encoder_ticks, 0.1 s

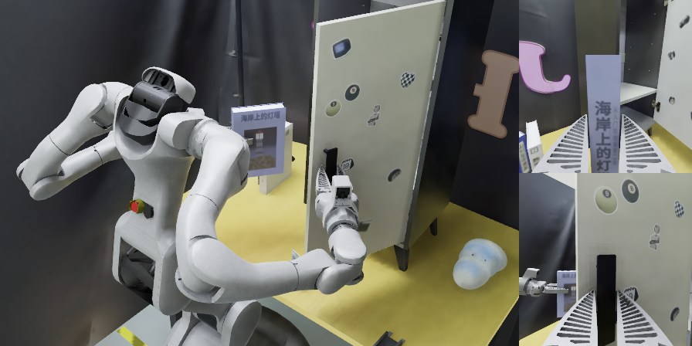R joints -154 -22 59 -132 67 17 63, 262 -310 527, 75 66 1, 66 -75 0, 31. L joints 121 23 -18 -149 -25 16 -26, 414 113 399, 80 -58 -14, -59 -81 1, 53. Camera -846 -997 1404, 63 53 -56, 64 -77 0
301,1796,2723,551,2808,2239,2766,31,3429,2305,1847,353,1767,2231,1755,53

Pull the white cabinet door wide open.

335,1708,2756,699,2861,2230,2891,28,3373,2334,1845,254,1721,2363,1793,13
